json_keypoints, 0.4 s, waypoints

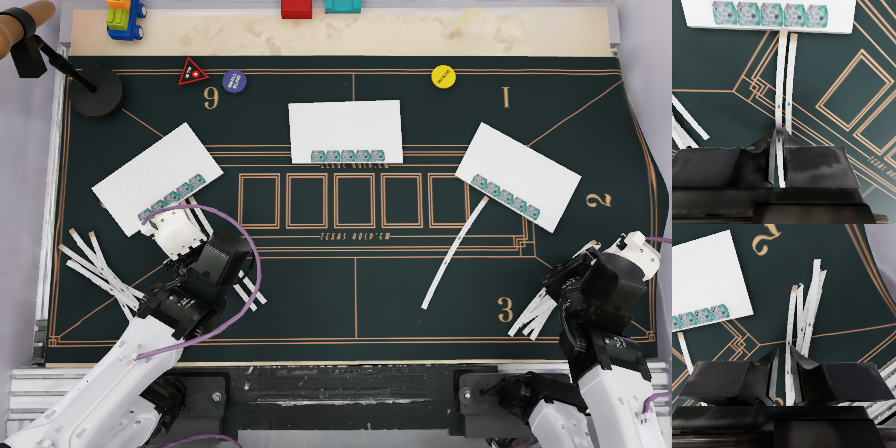R 213 -405 37, 49 -45 -75, -71 -71 -3, 19. L 241 232 31, 47 28 -84, 58 -81 5, 9. Camera 209 17 813, 12 -1 -99, -1 -100 1
{"right": {"points": [154.4, -351.2, 127.1, 226.5, -391.4, 37.9, 198.7, -419.4, 36.7]}, "left": {"points": [185.3, 197.4, 131.1, 249.6, 220.0, 31.3, 233.0, 243.2, 29.9]}}

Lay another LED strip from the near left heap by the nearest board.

{"right": {"points": [146.0, -347.4, 111.3, 213.7, -388.7, 19.2, 185.9, -415.6, 18.9]}, "left": {"points": [179.7, 204.0, 120.4, 240.0, 233.2, 20.3, 227.8, 250.6, 20.3]}}
